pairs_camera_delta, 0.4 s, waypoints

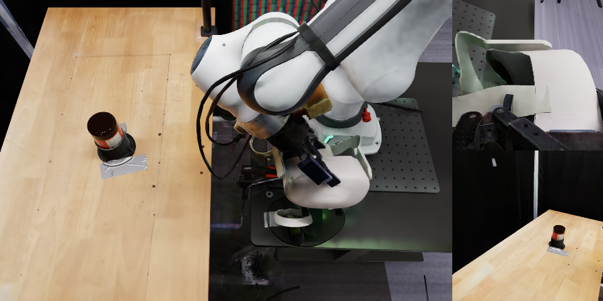R 208 34 685, 73 54 42, 0 61 -79, 86. Camera 860, 0 -45 -89

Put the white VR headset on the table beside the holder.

position x=-7 y=+0 z=-9 rotation rx=+0.0 ry=+0.9 rz=+0.0 grip=-40
